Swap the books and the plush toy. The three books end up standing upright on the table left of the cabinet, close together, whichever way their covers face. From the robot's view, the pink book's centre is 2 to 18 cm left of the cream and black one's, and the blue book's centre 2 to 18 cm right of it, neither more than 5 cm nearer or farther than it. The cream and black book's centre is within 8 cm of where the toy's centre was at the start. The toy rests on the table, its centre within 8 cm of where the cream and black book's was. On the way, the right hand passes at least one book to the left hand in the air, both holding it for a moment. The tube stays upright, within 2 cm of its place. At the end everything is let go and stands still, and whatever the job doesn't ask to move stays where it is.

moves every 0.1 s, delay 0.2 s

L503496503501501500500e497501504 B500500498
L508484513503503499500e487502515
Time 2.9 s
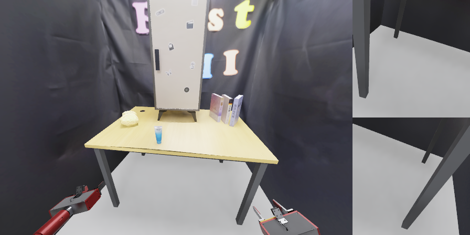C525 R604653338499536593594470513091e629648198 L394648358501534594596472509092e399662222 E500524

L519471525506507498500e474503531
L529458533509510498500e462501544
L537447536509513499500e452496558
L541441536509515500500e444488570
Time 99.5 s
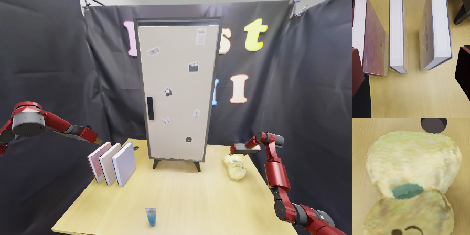C524 R612651426501585553600499500092e605624317 L393596385515581557597500474064e332585309 E500524

hold
hold
hold
hold
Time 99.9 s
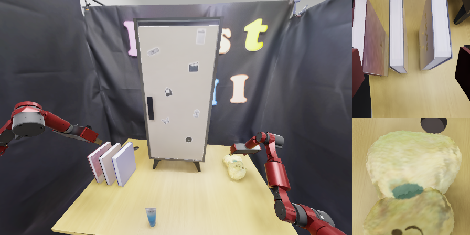C524 R612651426501585553600499500092e605624317 L393596385515581557597500474064e332585309 E500524

done
